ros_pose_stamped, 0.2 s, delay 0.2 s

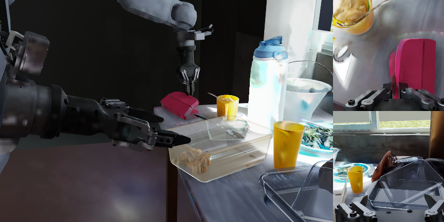R 415 -323 234, 92 28 -28, 28 -96 -2, 90. L 620 460 56, 7 -16 -98, -92 -39 0, 10. Camera 321 -835 431, 15 94 -31, 99 -16 1
right_pose: {position: {x: 0.4151, y: -0.3226, z: 0.2336}, orientation: {x: -0.793, y: -0.109, z: -0.592, w: 0.093}}
right_gripper: {position: 0.0898}
left_pose: {position: {x: 0.6205, y: 0.4596, z: 0.0563}, orientation: {x: 0.829, y: -0.552, z: 0.072, w: 0.049}}
left_gripper: {position: 0.0097}

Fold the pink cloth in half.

left_pose: {position: {x: 0.6353, y: 0.4653, z: 0.0620}, orientation: {x: 0.827, y: -0.554, z: 0.082, w: 0.038}}
left_gripper: {position: 0.0297}
